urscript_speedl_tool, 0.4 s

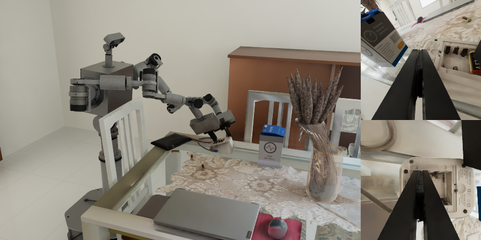R 195 773 1817, 50 82 27, 85 -42 -30, 0. L 274 749 1829, 19 29 -94, -90 43 -5, 0. Camera 836, 0 34 94, 100 0 0

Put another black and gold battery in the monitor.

speedl(in_tool([0.016, -0.064, -0.160, 0.01, 0.00, 0.01]), a=5) # right
rq_move(140) # right
speedl(in_tool([0.001, 0.001, -0.001, 0.00, 0.00, 0.00]), a=5) # left
rq_move(255) # left
